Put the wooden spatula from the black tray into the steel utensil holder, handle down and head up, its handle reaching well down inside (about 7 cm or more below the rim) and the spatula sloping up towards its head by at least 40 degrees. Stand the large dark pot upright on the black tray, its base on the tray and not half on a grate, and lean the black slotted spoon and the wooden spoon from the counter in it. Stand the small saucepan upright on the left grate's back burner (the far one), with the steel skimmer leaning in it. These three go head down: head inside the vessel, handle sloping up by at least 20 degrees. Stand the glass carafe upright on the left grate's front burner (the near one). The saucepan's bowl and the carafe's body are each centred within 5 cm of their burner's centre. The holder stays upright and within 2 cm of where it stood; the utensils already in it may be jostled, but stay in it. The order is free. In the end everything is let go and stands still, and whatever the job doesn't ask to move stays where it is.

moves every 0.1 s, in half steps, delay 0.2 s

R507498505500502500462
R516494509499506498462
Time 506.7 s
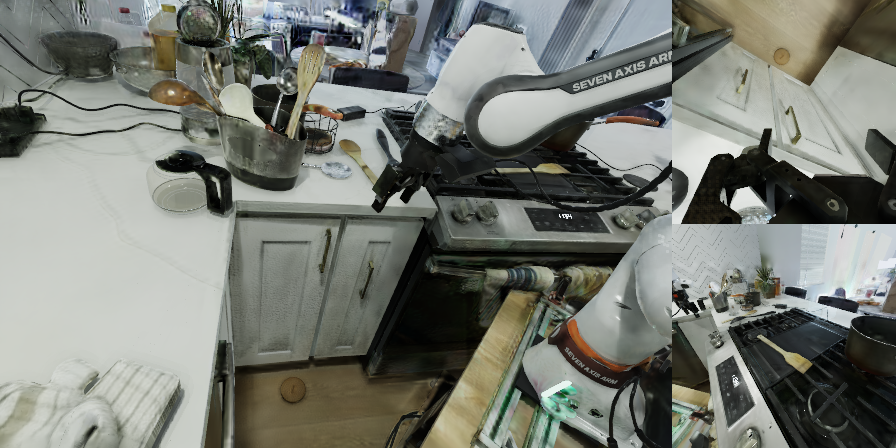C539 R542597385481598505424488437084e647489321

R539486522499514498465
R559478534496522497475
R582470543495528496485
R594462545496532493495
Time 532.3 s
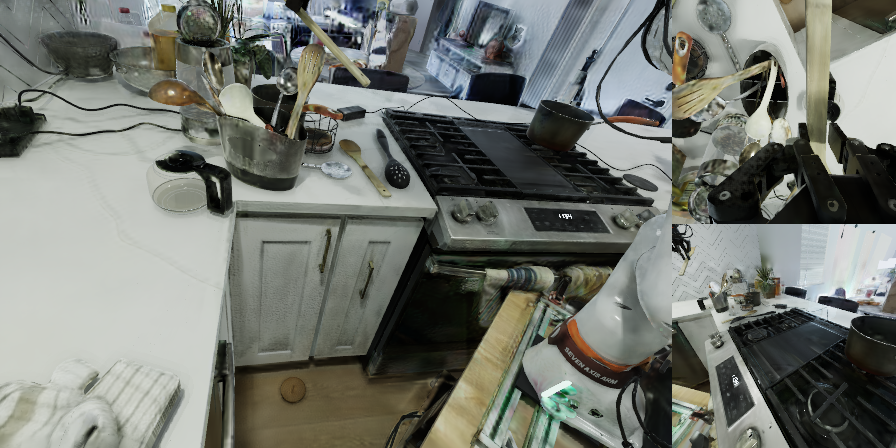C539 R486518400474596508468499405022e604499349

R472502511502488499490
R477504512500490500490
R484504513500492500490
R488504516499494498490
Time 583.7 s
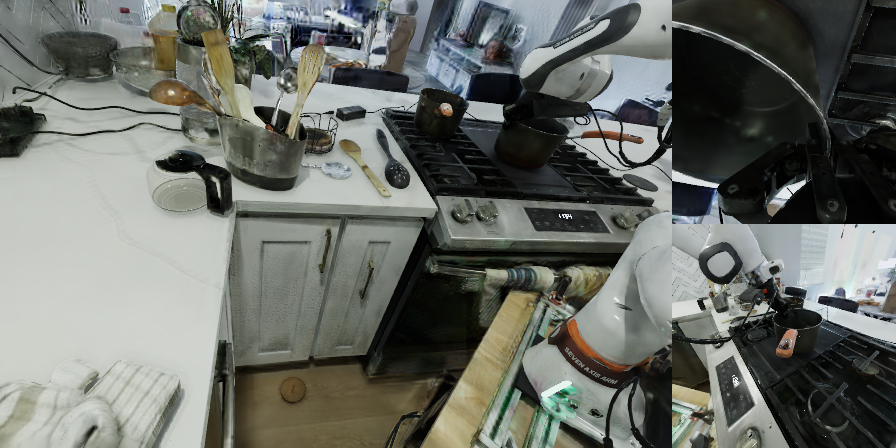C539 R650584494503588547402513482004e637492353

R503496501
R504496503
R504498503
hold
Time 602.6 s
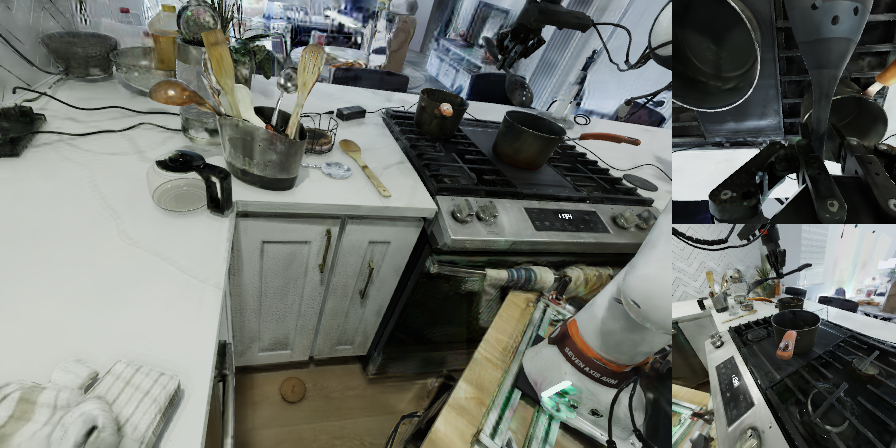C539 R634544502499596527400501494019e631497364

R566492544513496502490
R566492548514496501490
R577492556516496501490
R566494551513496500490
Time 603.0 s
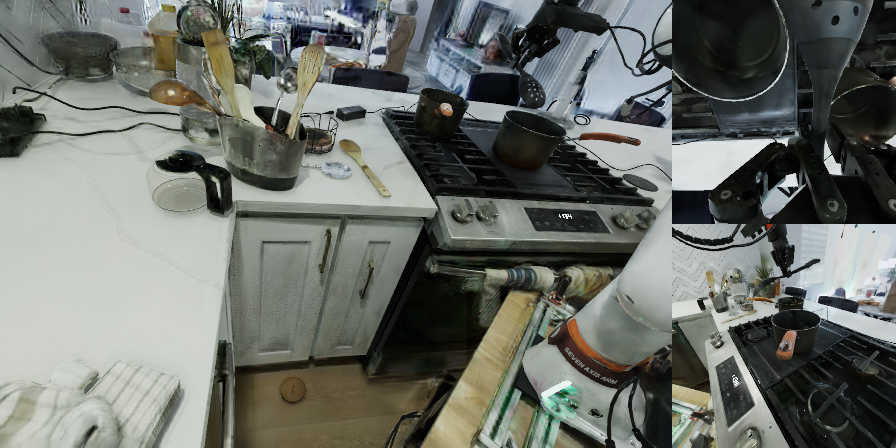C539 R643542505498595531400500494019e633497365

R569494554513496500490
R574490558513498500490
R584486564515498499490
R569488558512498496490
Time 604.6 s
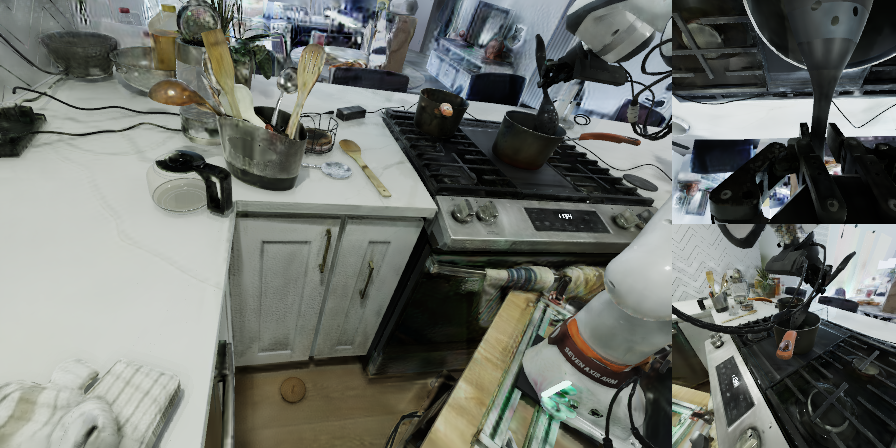C539 R677558517496577563400500494019e639497366

R498552488
R502550490
R503544494504498498490
R507538496
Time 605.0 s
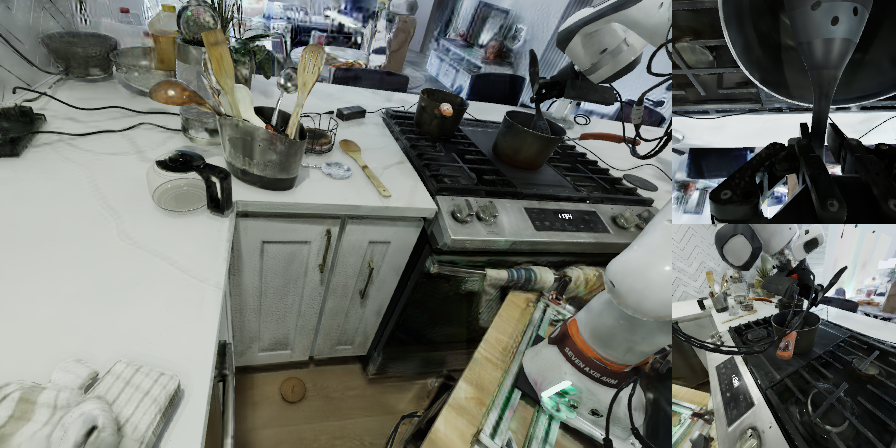C539 R675568513495577564400499493019e639496365

R510530502502500499490
R512518505
R514514509
R513514511
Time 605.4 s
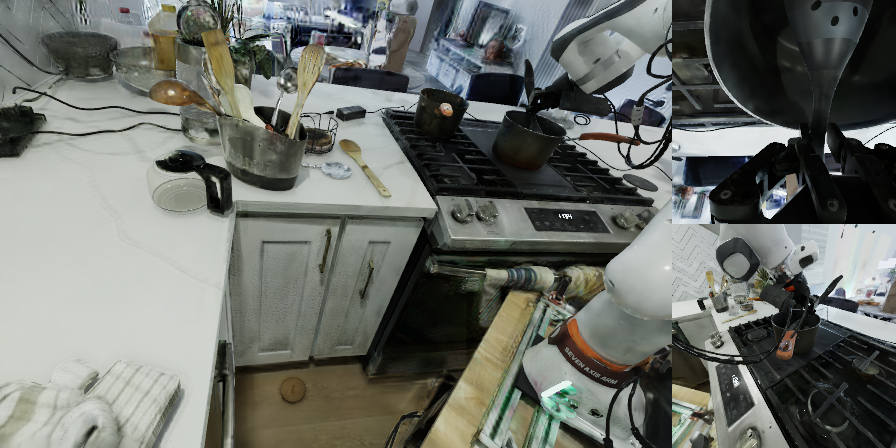C539 R675573511494578563400498493019e639496365

R513516511503498496490
R513518511
R514516513
R515514515
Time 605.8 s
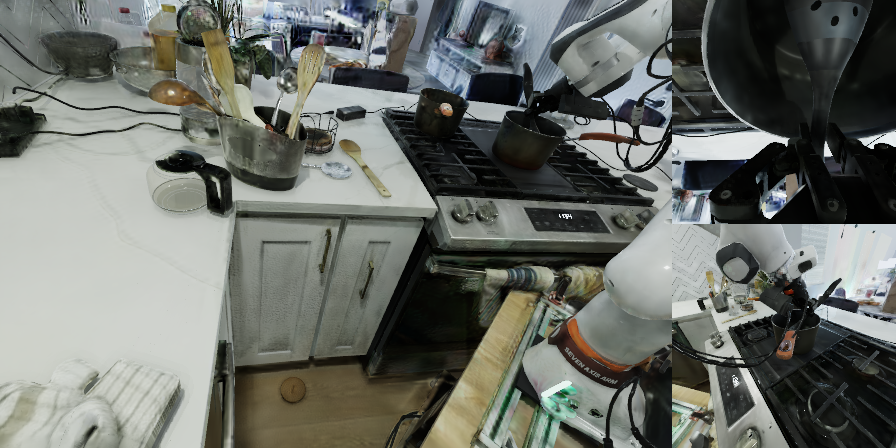C539 R674575511494578562400498493019e639496365

R516514517502500495490
R516510517
R516508517
R516504517
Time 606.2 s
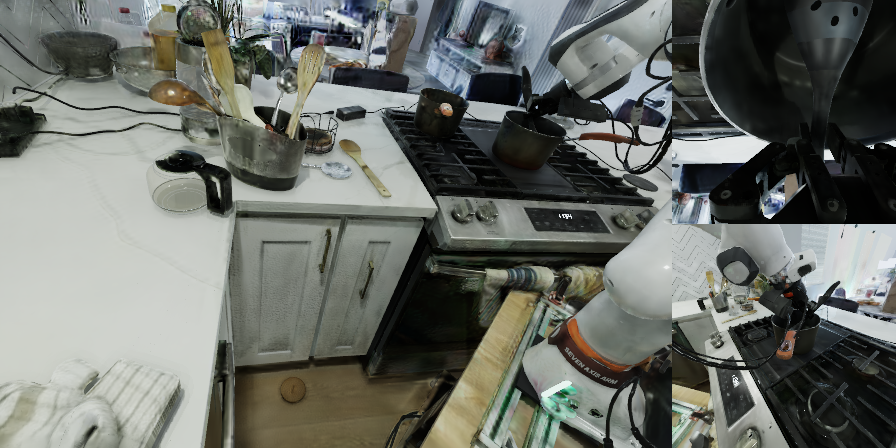C539 R674577510494579561400498492019e639496365

R516502517
R516500517504500495490
R516500517504500495490
R514502518
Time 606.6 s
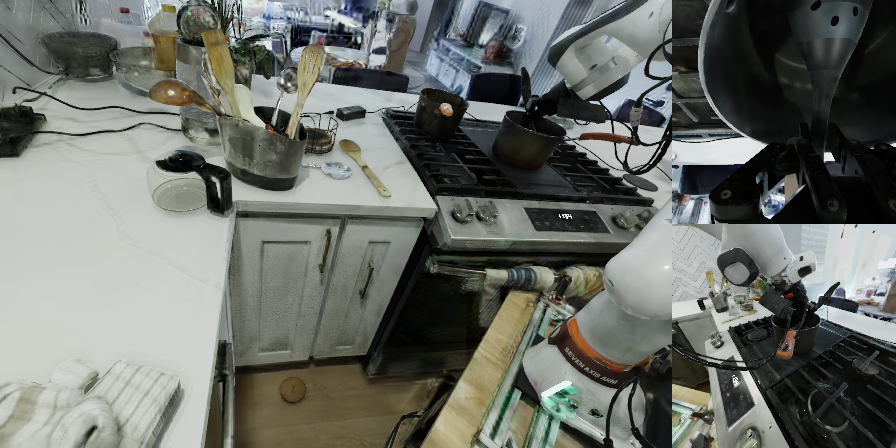C539 R675578510494579562400499492019e639497366

R510500515
R506498515
R504498512
R500498509
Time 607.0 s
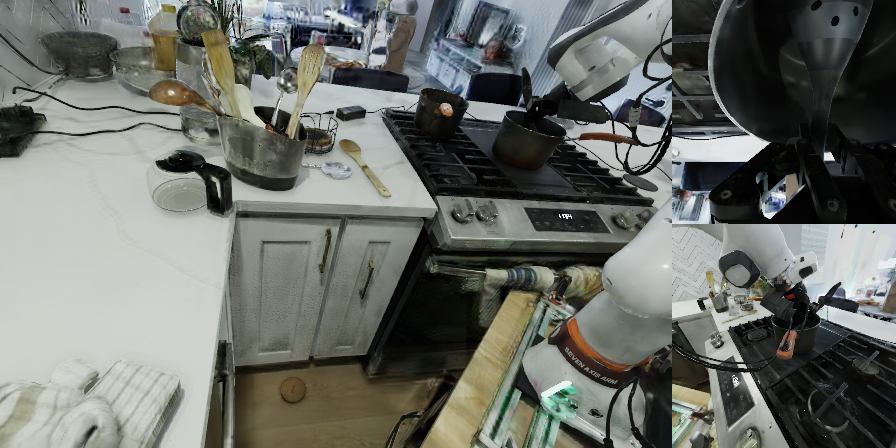C539 R676578511495578562400500492019e639497367

R498500505
hold
hold
hold
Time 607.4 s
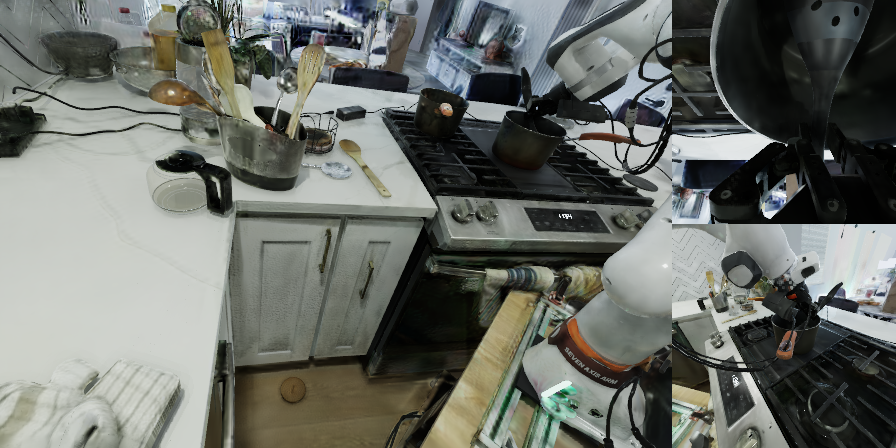C539 R676578513495578563400500492019e639498368

R500498496
R500498496
R500500496
R500498496
R500500496
R498500496
R498500496
R498500496
R498500496
R498500496
R498500496500500500517
R498500496500500500517
R498500496500500500517
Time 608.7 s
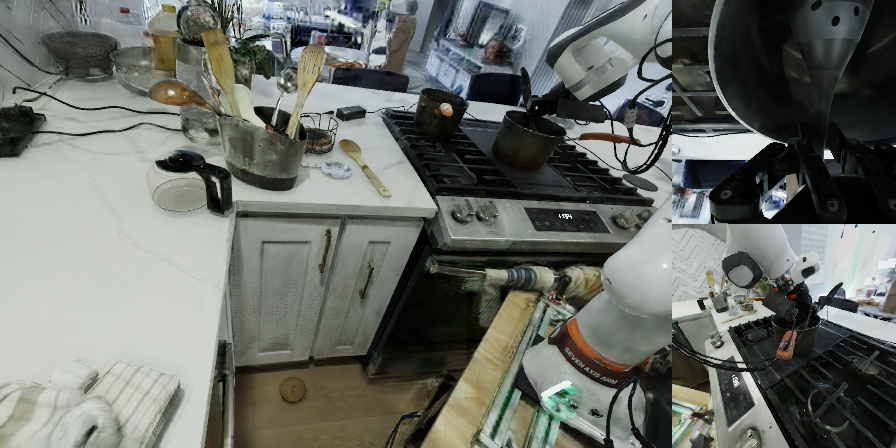C539 R676578513495578563400500492023e639498368

R498500496500500500509
R498500496
R498500496
R498500496
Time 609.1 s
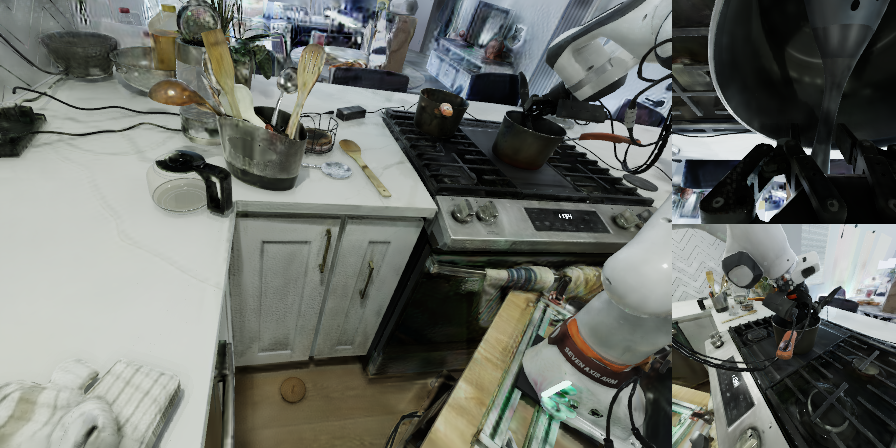C539 R676578513495578563400500492036e639498368

R498498496
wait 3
R499494494
R500490491
R500476479
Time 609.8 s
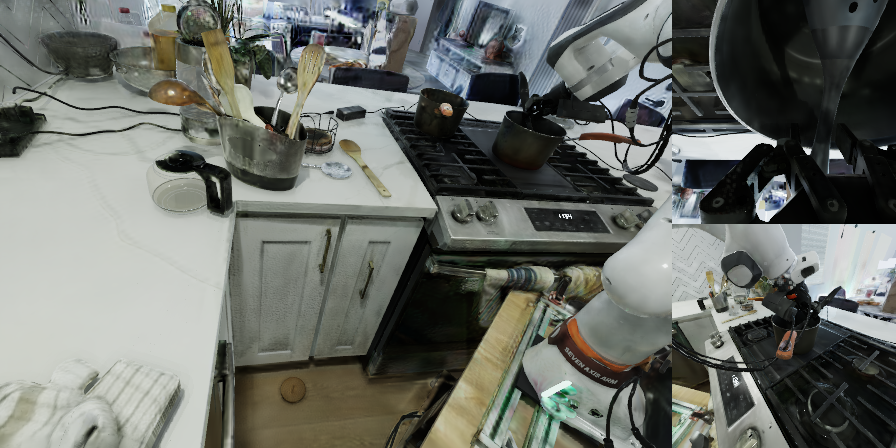C539 R676578512495578563400500492036e639497367

R502464470
R500444453
R497426438
R483410425
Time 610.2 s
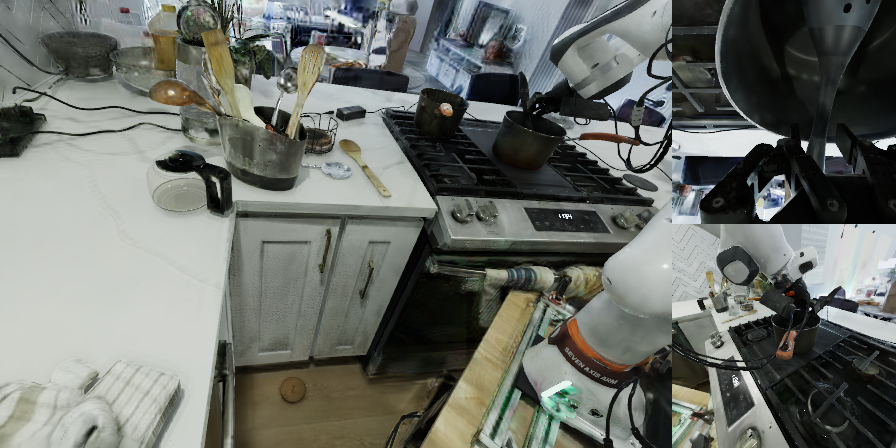C539 R676573510496577564400501491036e640495362

R470402414497502504500
R451404404497502506500
R437410398495500507500
R429436397492498506507
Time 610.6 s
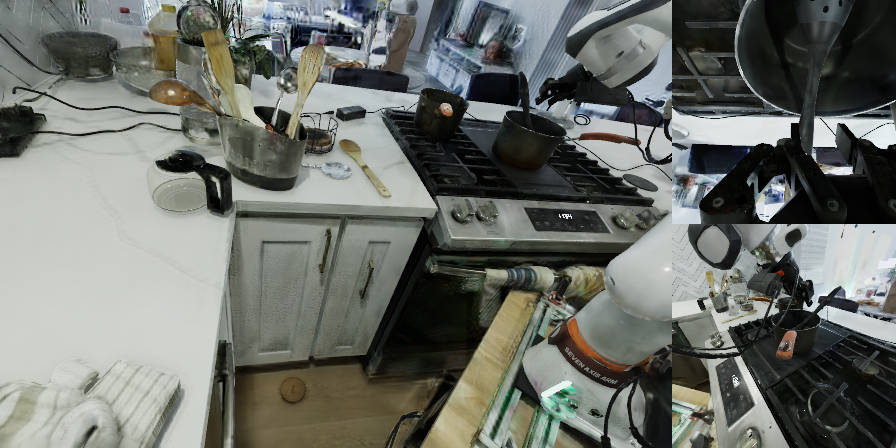C539 R673557500497576565400503492036e645491347

R428458402492498506507
R434478410491498505505
R442498416490498503500
R445510418489498501500
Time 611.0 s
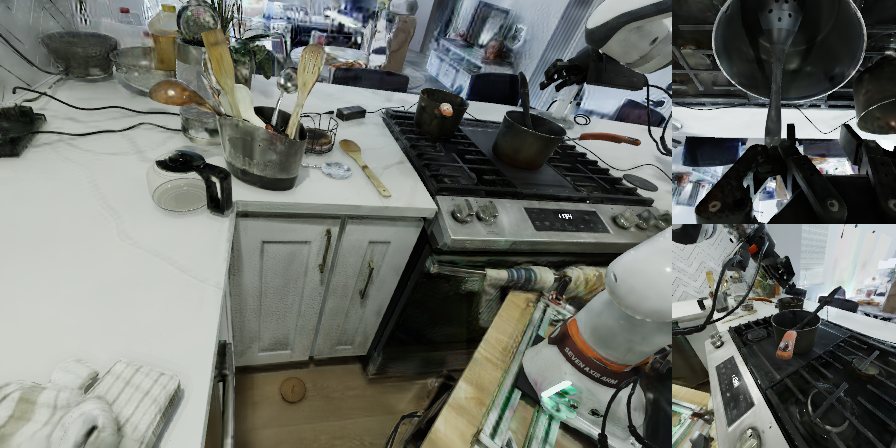C539 R662549489494576564401501489044e649489332

R445516418489498501500
R464514436489500501500
R464514436491500500500
R463514434490502498500
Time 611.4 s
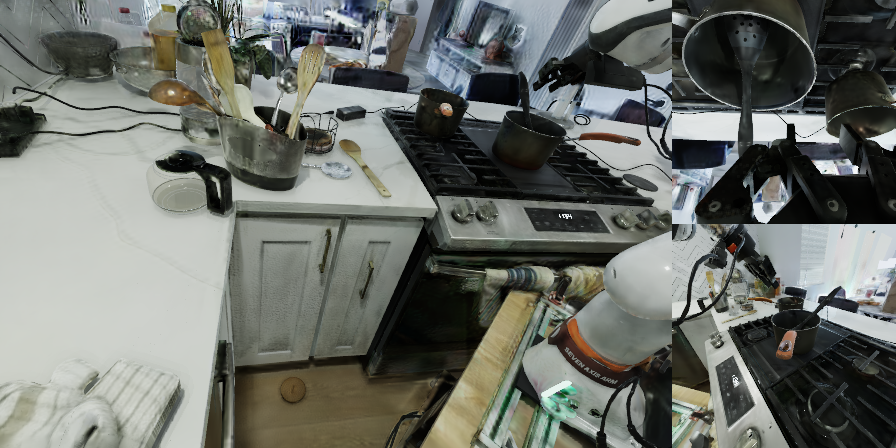C539 R651549479490577563401501484044e651489322

R454516427490500498500
R467514438490502498500
R466514436490502498500
R467514434490502498500
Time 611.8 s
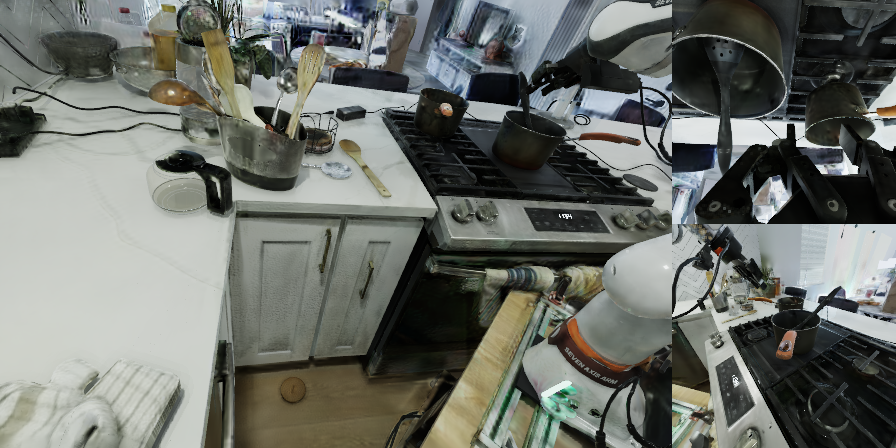C539 R641550470488578561402501480044e651490313

R458516429490500498500
R472512443490502498500
R470512439490502498500
R467512438490502498500
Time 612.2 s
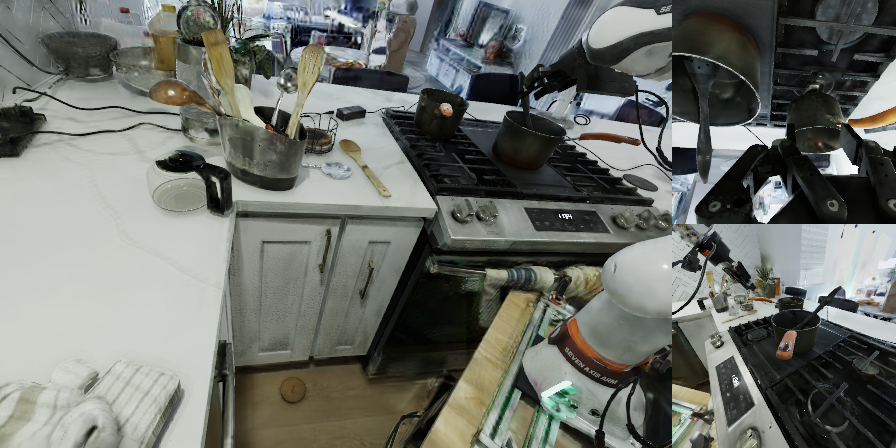C539 R632552462486579559403501477044e652492306

R459514431490502498500
R470510443490504498500
R469510442492504498500
R466510441492502498500
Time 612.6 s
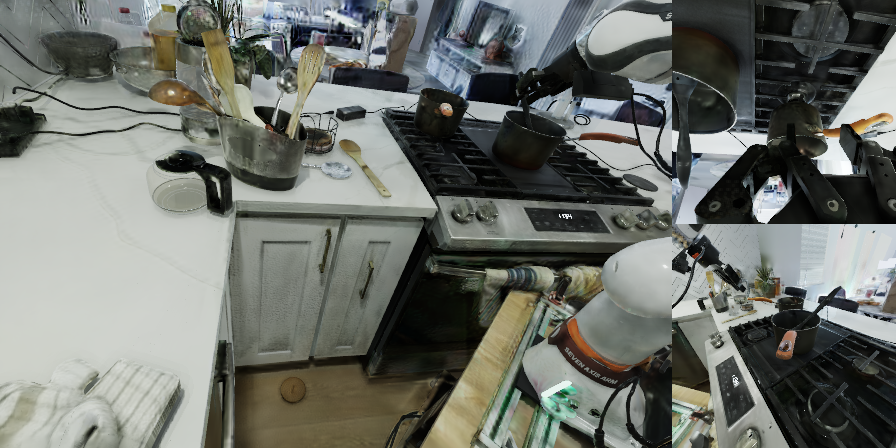C539 R624553453485580557404501474044e653494300

R456512435490502498500
R467510447490502498500
R464508445491502500500
R457508441491502500500
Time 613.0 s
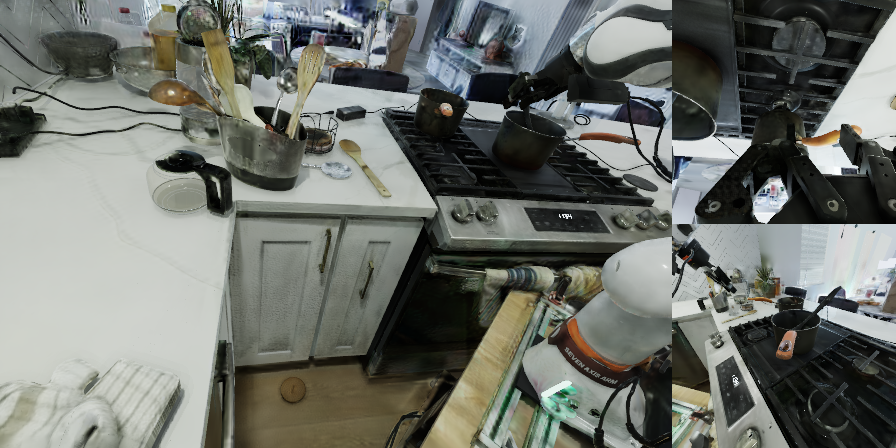C539 R616555445484581556404501471044e653497294

R446510433491500500500
R458506446491502500500
R455508445492502502500
R452510444492502502500
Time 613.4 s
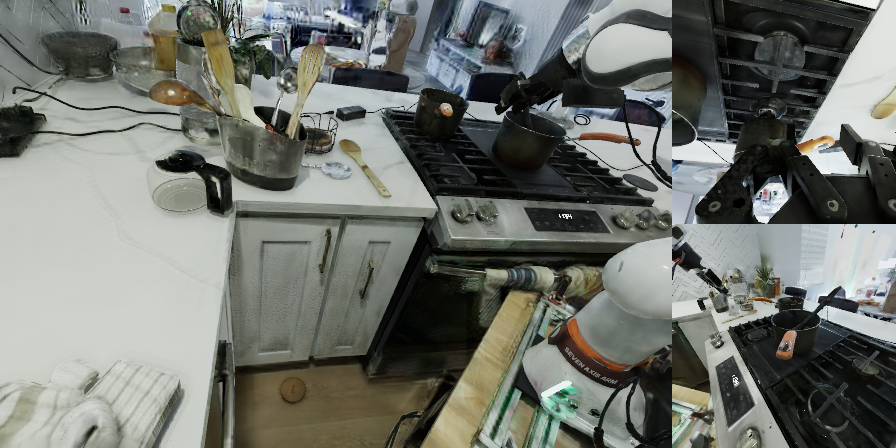C539 R608556437484582554405502468044e654500289

R442512438490500503500
R453510450490502503500
R449514455490502503500
R443520458490502503500
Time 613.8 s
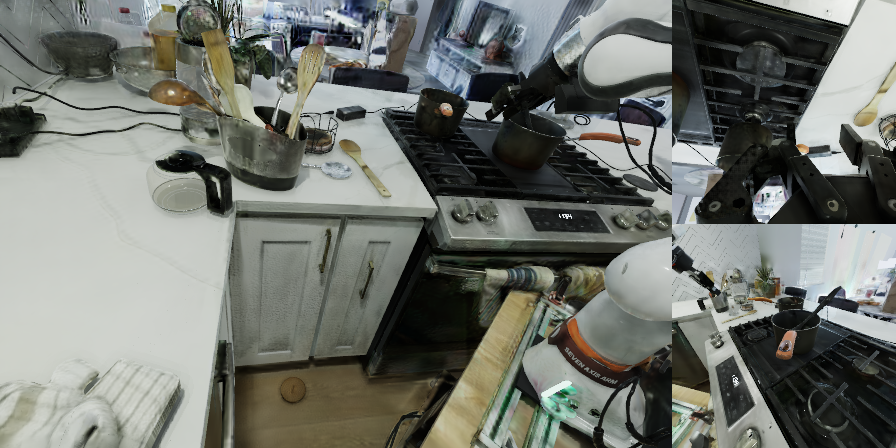C539 R600558431483583553406503466044e656502286

R432528457490502503500
R424538463491504505500
R421544471493504504500
R418548482494506506500
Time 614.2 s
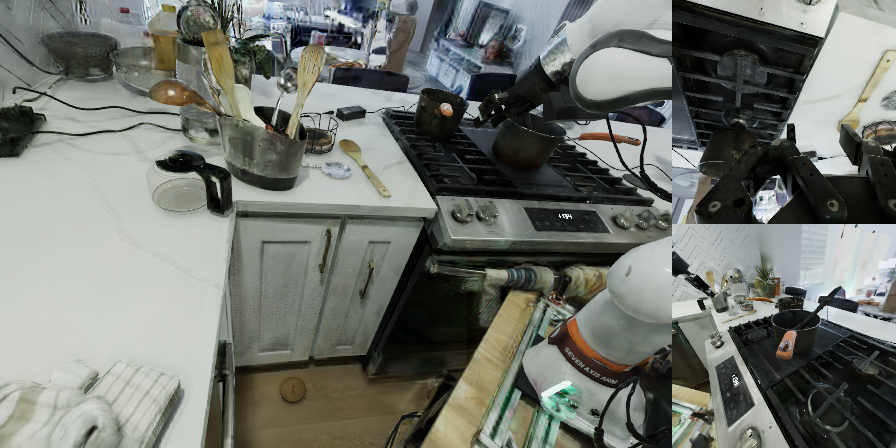C539 R590562423483584552407503464044e656503284

R416554490494506506500
R412558497494506506500
R410560500494506506500
R429544506494506506500
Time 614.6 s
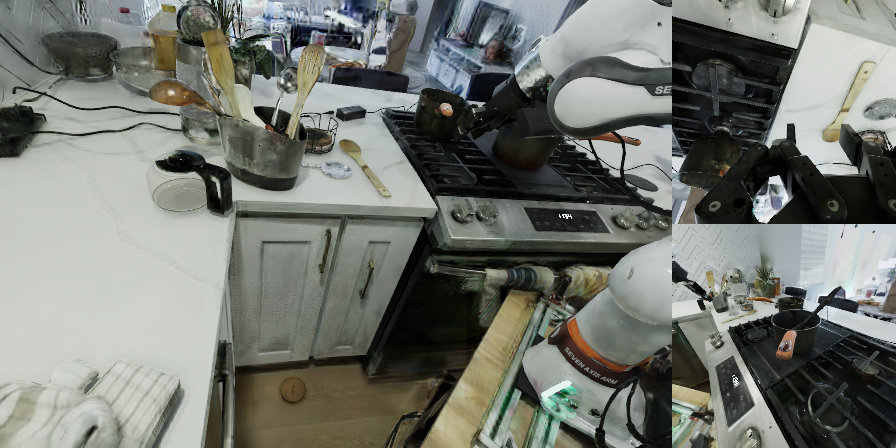C539 R579570420483584552407503464044e654501287

R427546507492506506500
R427544507492506506500
R422544507494506506500
R432538509494506506500
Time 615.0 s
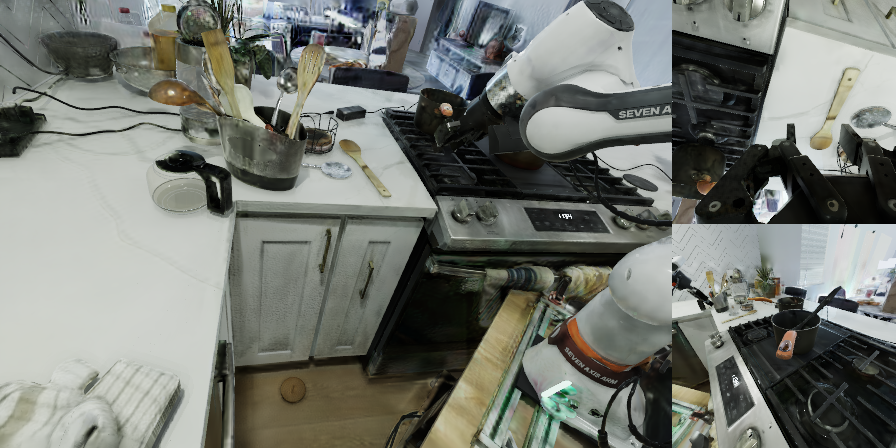C539 R571576418482584552407503463044e650498291

R440532514493508504500
R449524518493508504500
R452518521495508503500
R457514521495508503500
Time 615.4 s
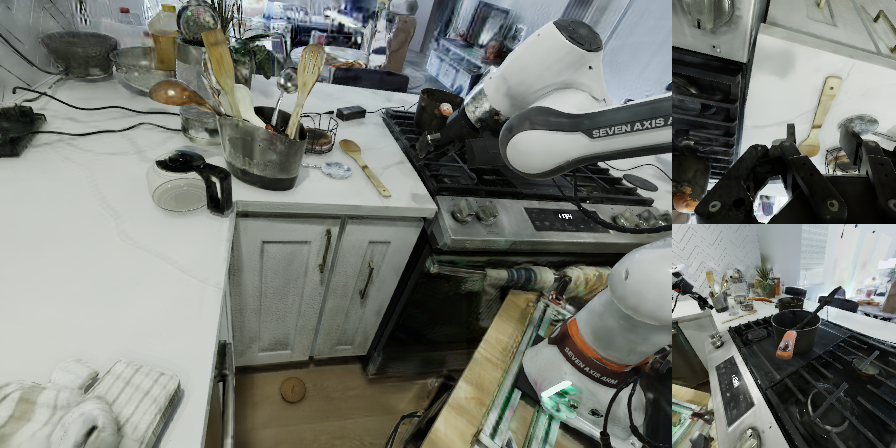C539 R564582416482584551407502463044e646495295

R461512521495508503500
R466508521496506505500
R467506522497506504500
R468506521496506502500
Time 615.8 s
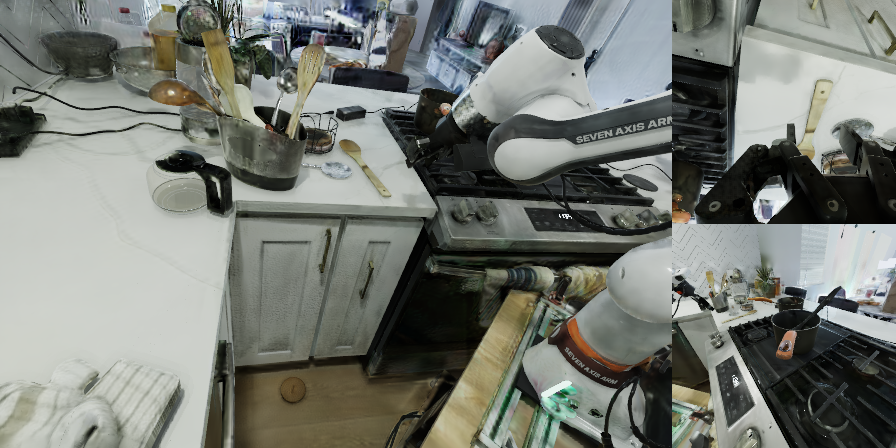C539 R560585416481584550407501463044e642494298

R468508521496506502500
R470504520496506502500
R475502522496506502500
R480498522496508502500
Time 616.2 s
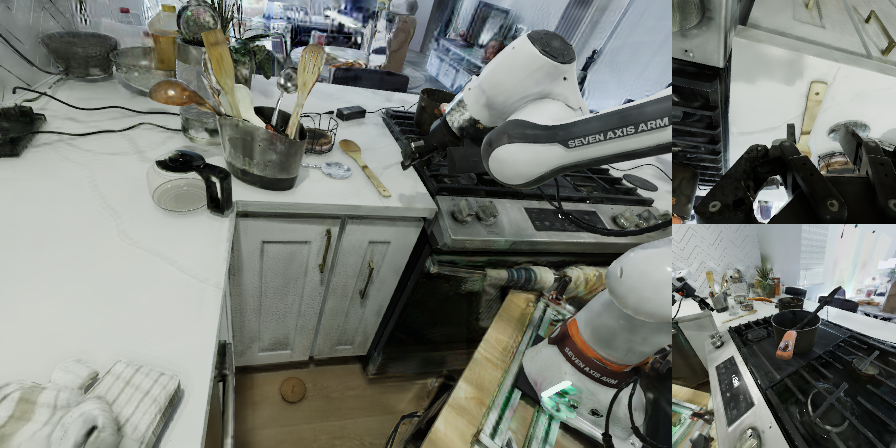C539 R557587416481584550407502463044e641494299

R483496523497508504500
R484494522497506504500
R484496522496506502500
R485496519496506502500
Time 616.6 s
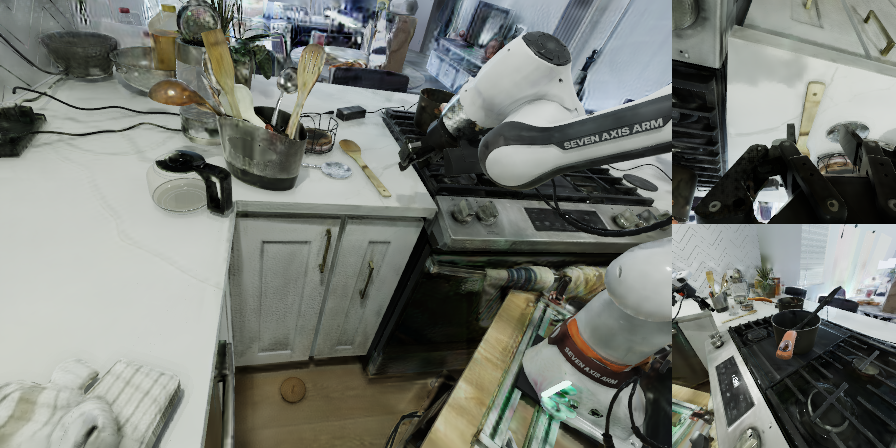C539 R557587416482584551407501464044e639493301

R490500515
R494502506
hold
R503500496
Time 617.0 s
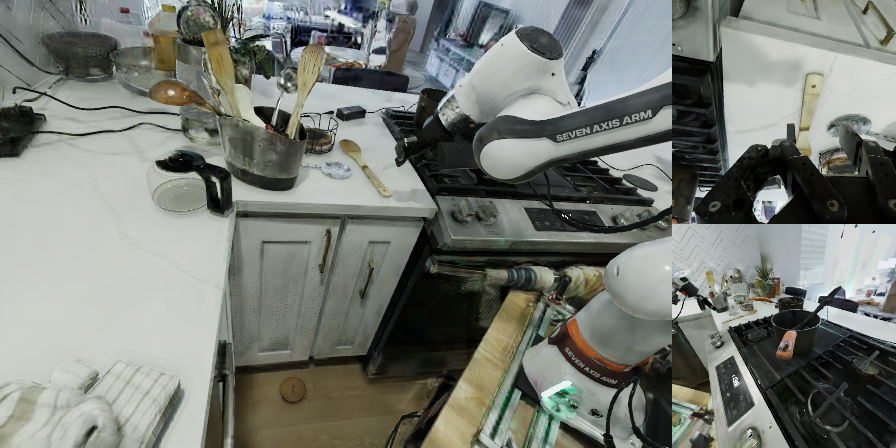C539 R555587419482585550406499466044e638492303

R504498495
R506498494
R506498494
R507498496
R507496496
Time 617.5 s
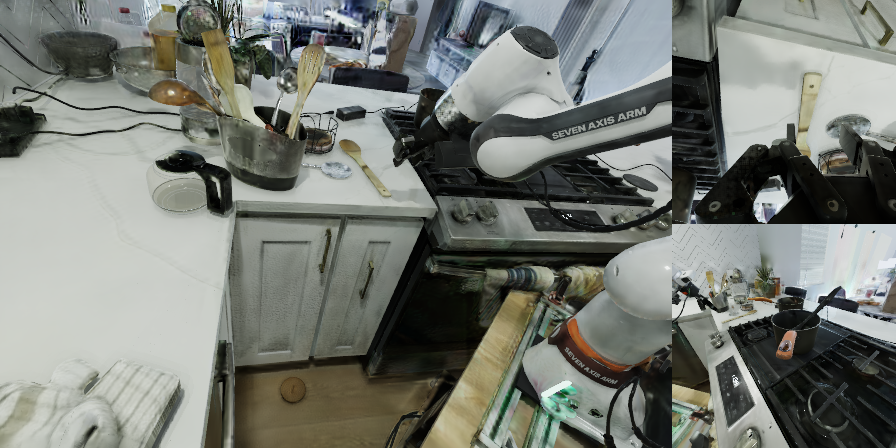C539 R554587419482585549406499466044e637492304

R505496497
R505496497
R504498498
hold
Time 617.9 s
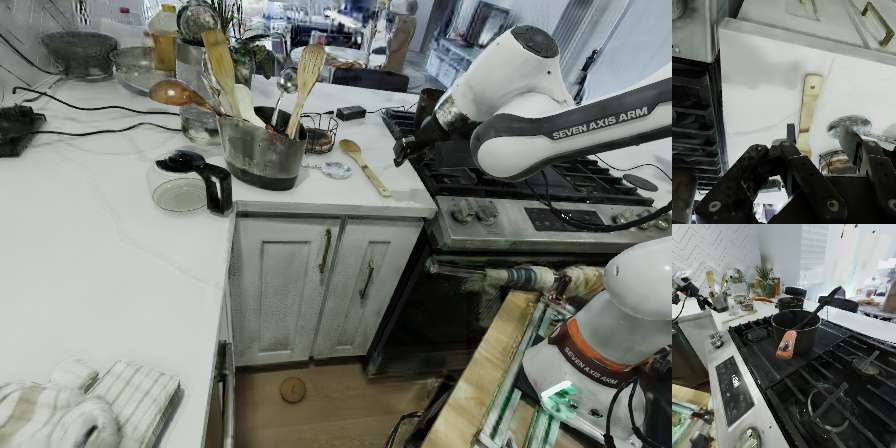C539 R555587419482585550406500466044e638492304

hold
R501504497
R501504497
R501504497
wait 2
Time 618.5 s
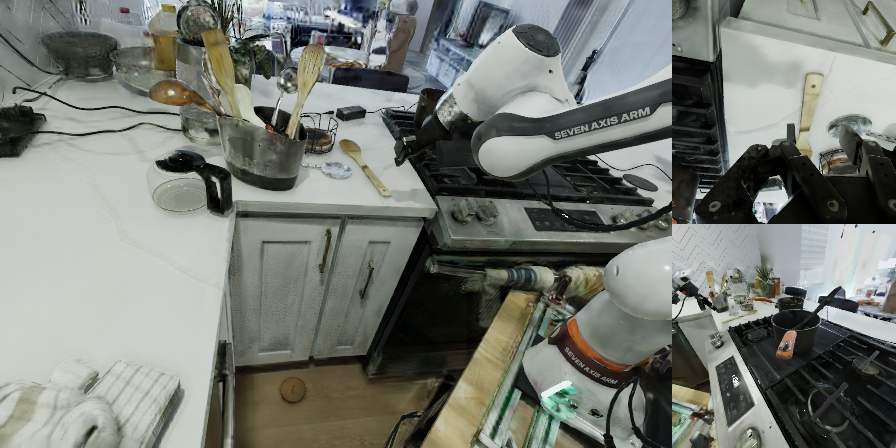C539 R555587419483585550406500467044e638492303

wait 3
R496506502503498501500
R494514506505498502500
R489534513509498504500
R484554522515498508500
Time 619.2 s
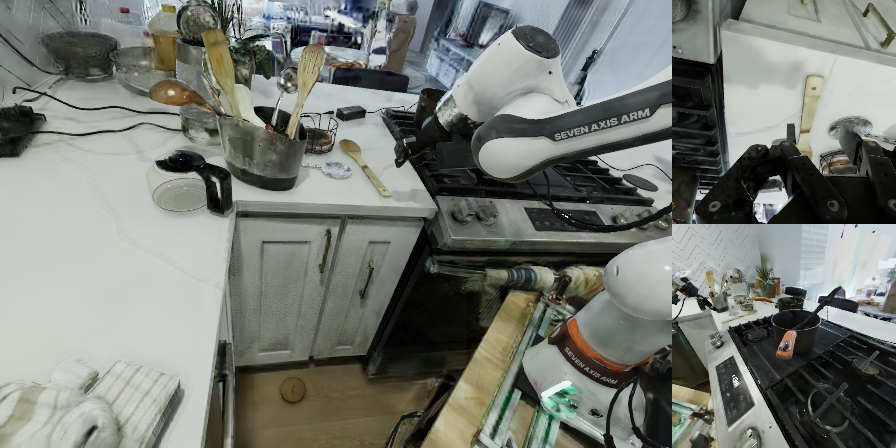C539 R555587418483585550406501466044e636492303

R478576532518498509500
R475592538519498510500
R477572530512498510500
R475566534509498509500
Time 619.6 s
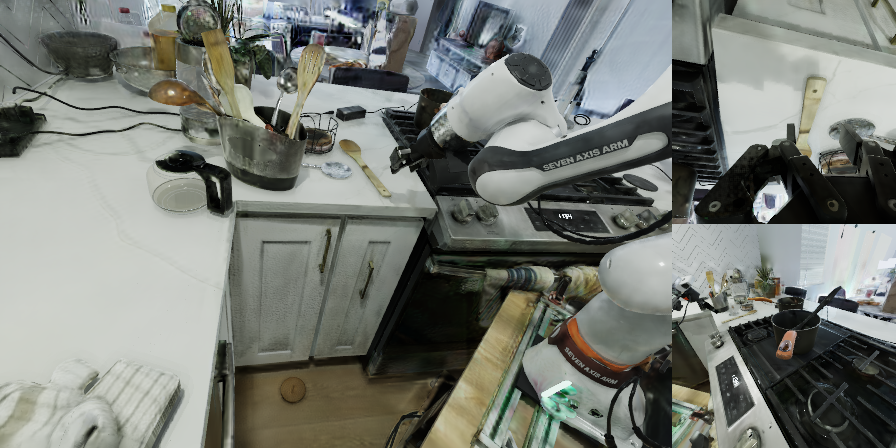C539 R553595420481579558406503466044e629493304

R471556536508498511500
R467552540507498510500
R469546544505498509500
R467528545504498507500
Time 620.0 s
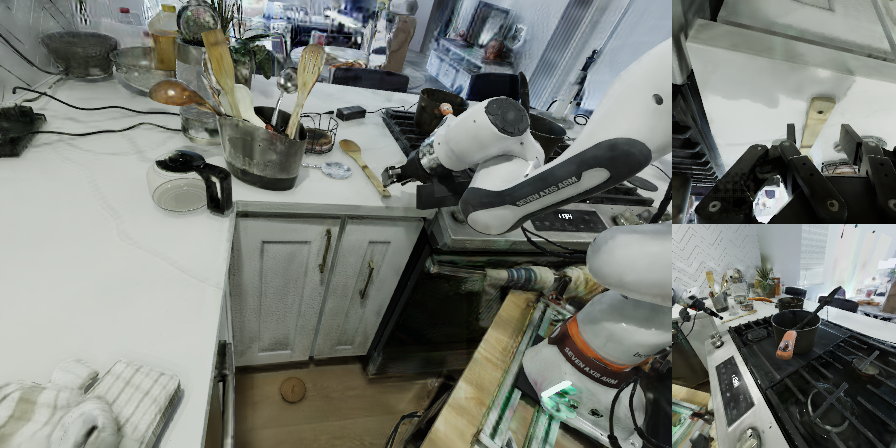C539 R552608424480576562406503466044e613496310

R464514544502498508500
R467506536502498508500
R470504529501498506500
R475506518
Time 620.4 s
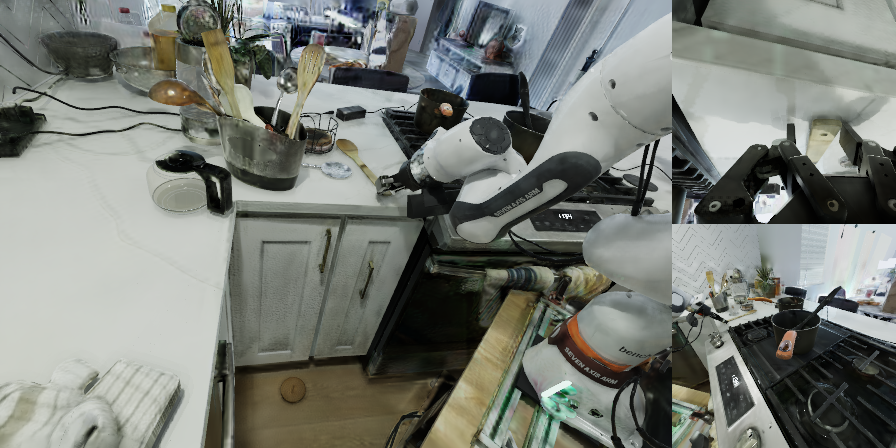C539 R551612429479575563406502466044e605498314

R481506510
R500500500500500500500
hold
R502498499
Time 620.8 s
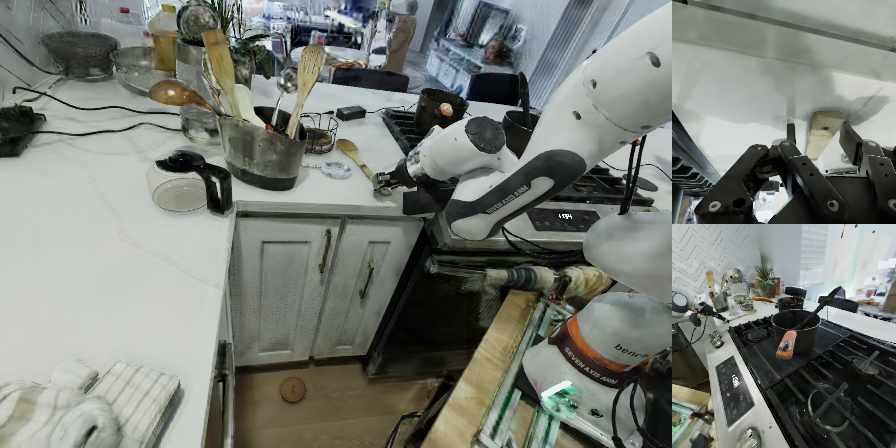C539 R549612431478574563406501466044e603499316

hold
R502498499500500500460
R502500499500500500460
R502502499500500500460
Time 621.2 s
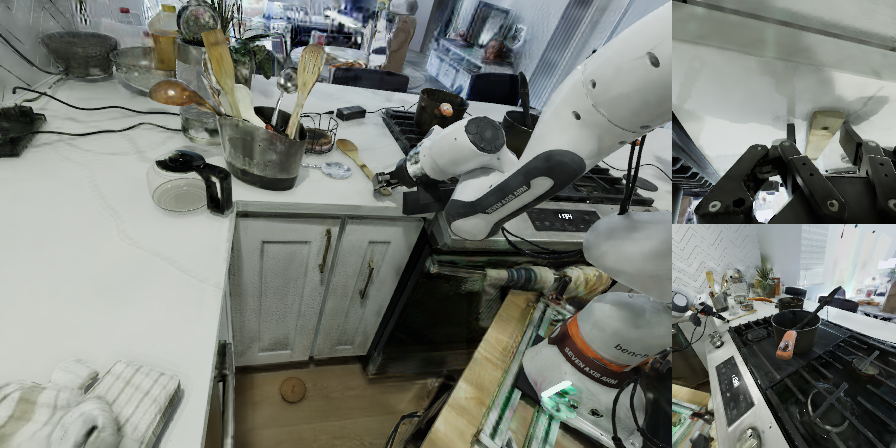C539 R549612431478574563406501465035e602499316

R505504502499502498470
R507506501499502498475
R507506501499502498475
R507506501499502498475
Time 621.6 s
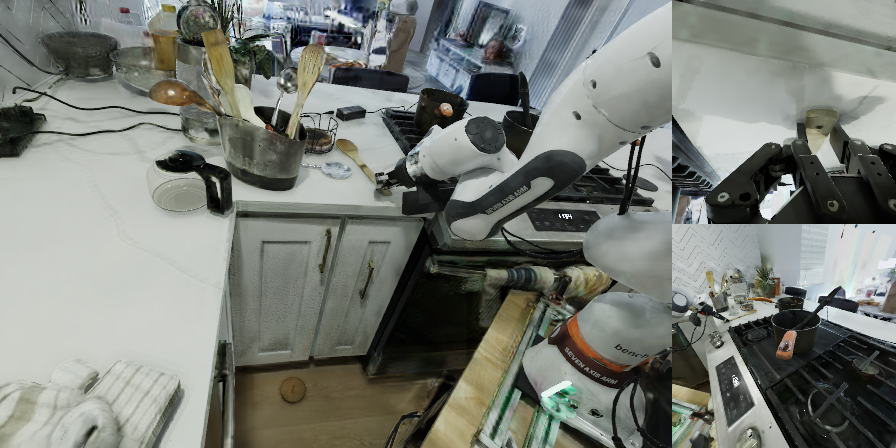C539 R549612431477574563406501465025e603498316

R507506501
R507500501
R507492501
R507474501
R505454502
R498426501
R490404503
R488390502
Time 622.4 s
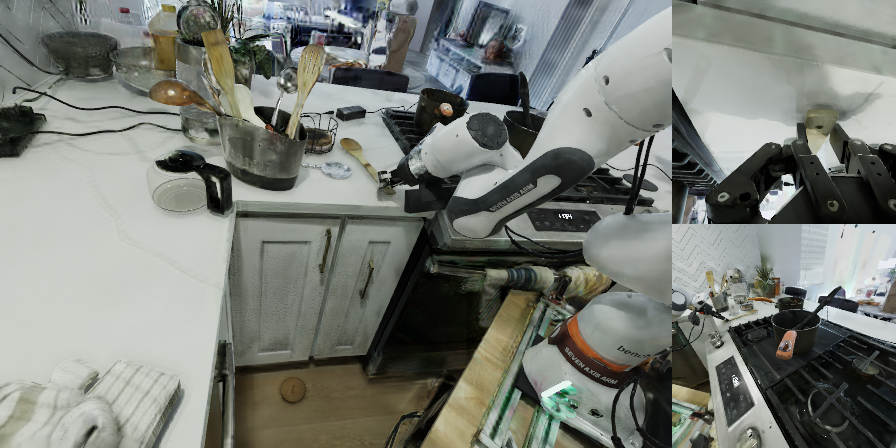C539 R551606431480574564405503468025e609497312

R488384502498494501490
R485390506496490502490
R485398510496486502490
R488418516496478502490
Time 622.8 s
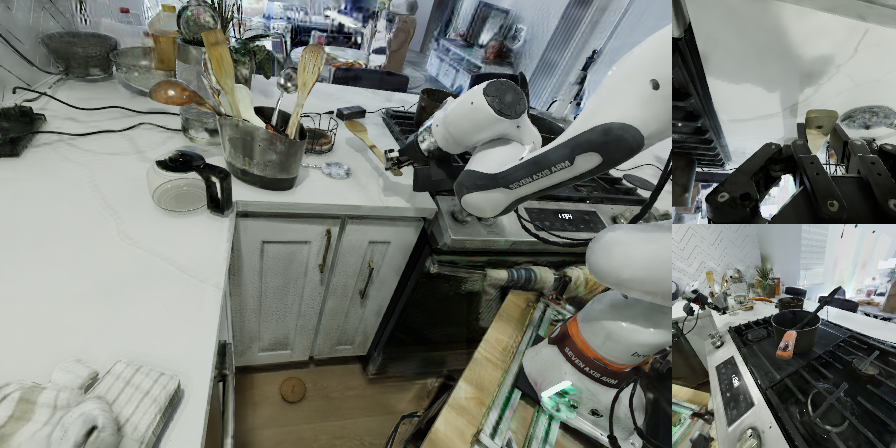C539 R551590430479573564406502466025e621493308

R488436520497470499490
R488456524496464500490
R485470528495460498490
R483480532495458498490
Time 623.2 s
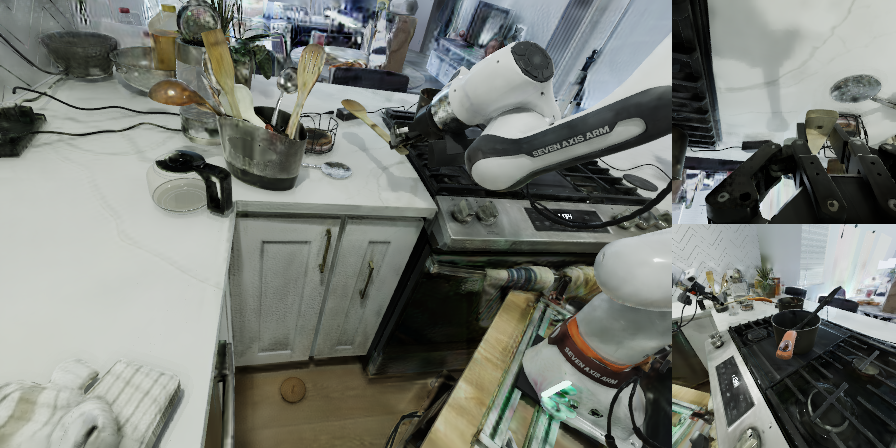C539 R551579432470573562411502455025e633491311

R481484533495456498490
R479486534495458498490
R481488533497462499490
R484494529498470496490
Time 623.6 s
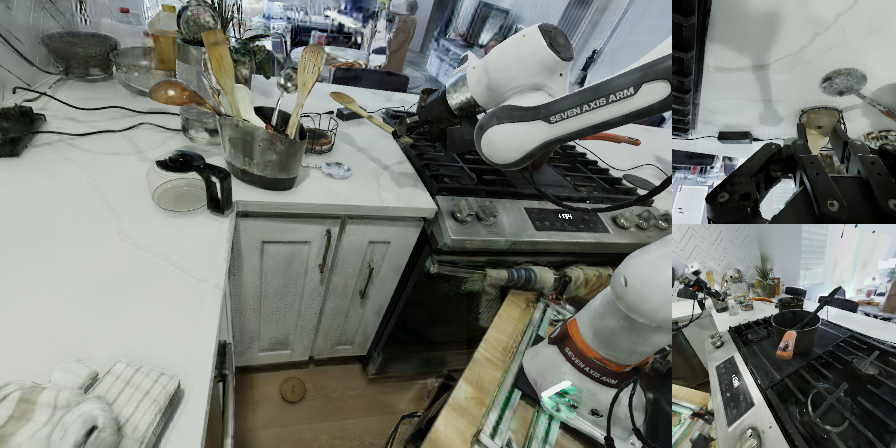C539 R550575434459573554421501438025e643489319

R486498525498476496490
R488502520498484496490
R490504519498490496490
R491506518498494496490
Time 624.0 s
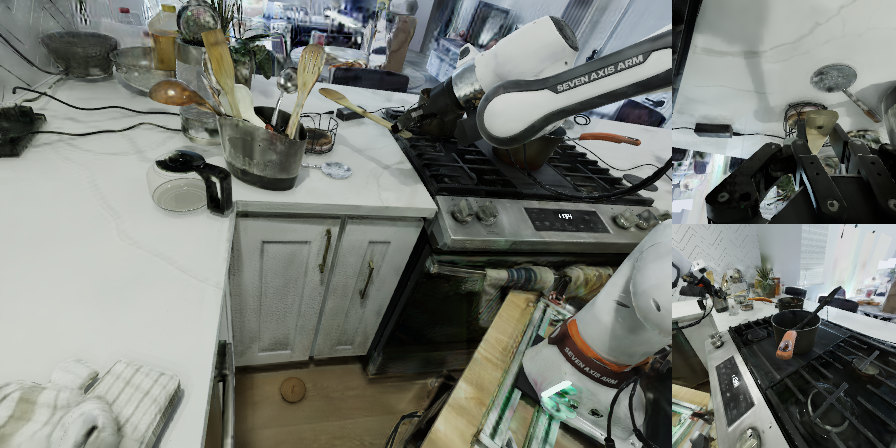C539 R549573436453573549428501431025e648488324

R493506517
R494508519
R494508519
R496506518
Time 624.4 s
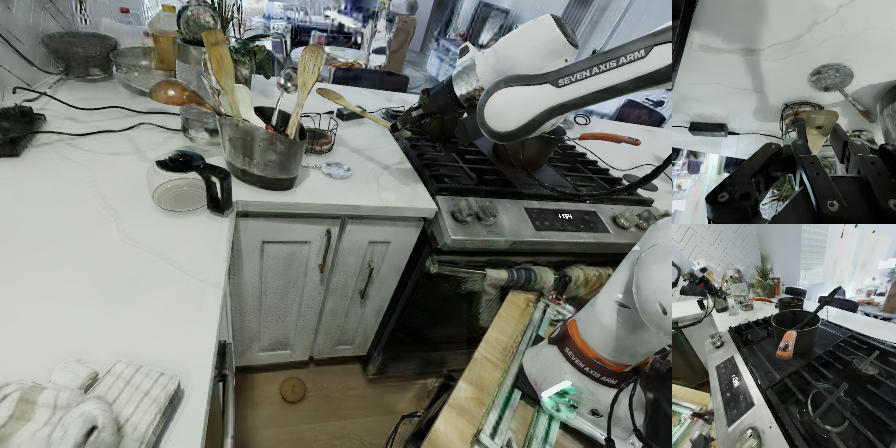C539 R548574436453574548429500430025e649488326

R496504514
R498502508
hold
hold
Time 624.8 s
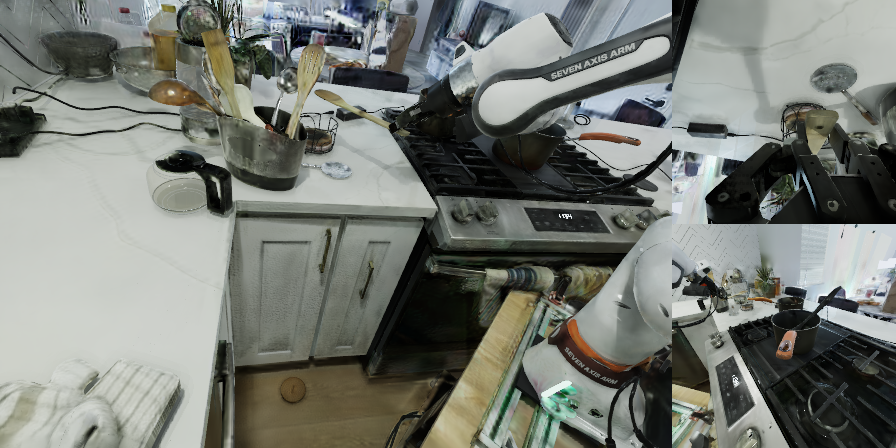C539 R548574438453575548429501429025e647488327

R503498496
R503498496
R503498496
R503498496
R503498496
R503498496
R503498496
R503498496
R503498496
R503498496
R503500496
R503502496
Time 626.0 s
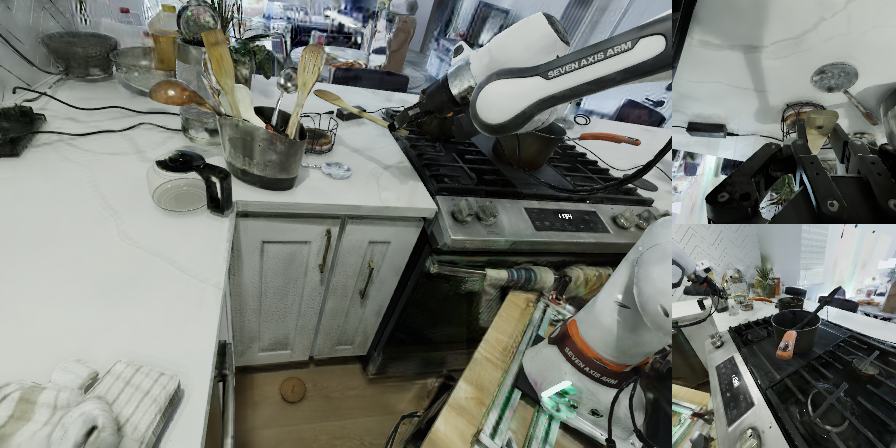C539 R548574438453574548430501429025e647488327

R503502496
R503504496
R503502496
hold
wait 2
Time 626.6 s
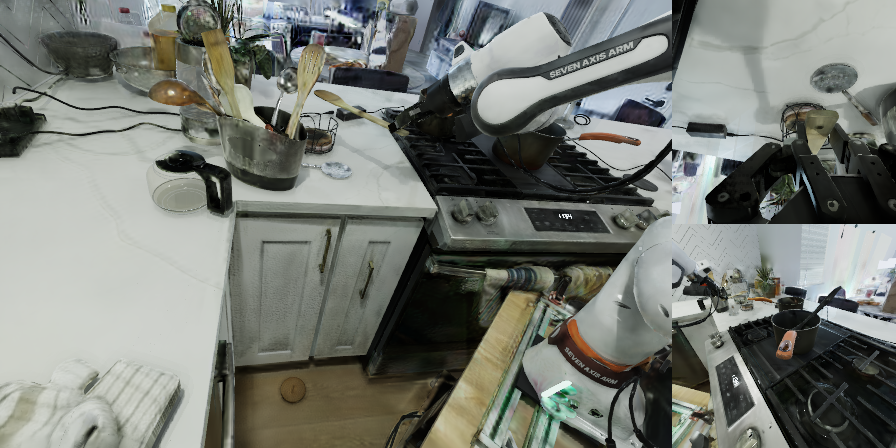C539 R548574438453575547430501429025e648488327

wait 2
R492502515
R485502531499500498490
R471502556497498495490
R457504582496496493490
R449504595495494491490
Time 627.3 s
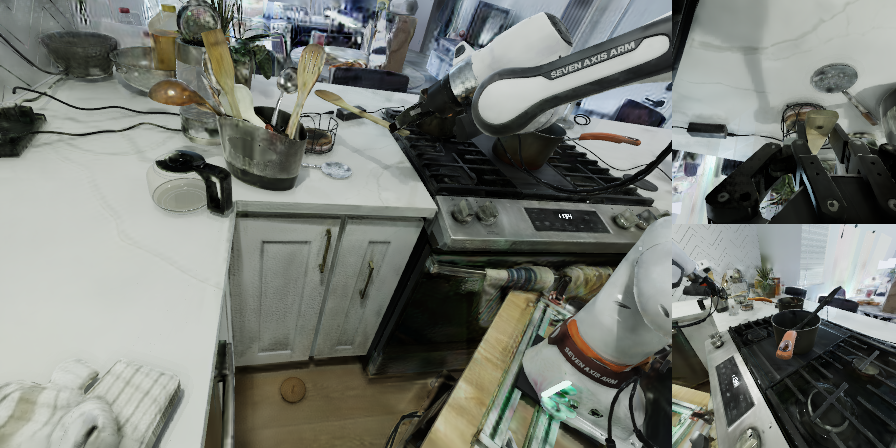C539 R548574439453575547429501429025e647488329

R442508608495492491490
R437512612494492489490
R436512613496492488490
R435512616496492488490
